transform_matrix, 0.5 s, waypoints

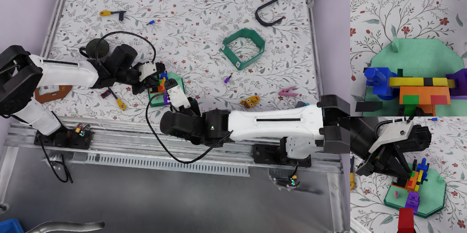R 120 5 159, 69 43 -58, 53 -85 1, 5. L 232 81 53, 19 -71 -68, -97 -26 0, 10. Camera -154 -21 854, 31 2 -95, 8 -100 1
right matrix: 0.487 0.533 0.692 0.120 0.316 -0.846 0.429 0.005 0.814 0.009 -0.580 0.159; gripper: 0.005
left matrix: 0.177 -0.966 0.186 0.232 -0.661 -0.257 -0.705 0.081 0.729 0.002 -0.684 0.053; gripper: 0.010

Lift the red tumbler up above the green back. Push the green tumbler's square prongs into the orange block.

right matrix: 0.487 0.533 0.692 0.120 0.315 -0.846 0.430 0.005 0.814 0.009 -0.580 0.159; gripper: 0.000
left matrix: 0.177 -0.966 0.187 0.232 -0.654 -0.257 -0.711 0.081 0.736 0.003 -0.677 0.053; gripper: 0.029
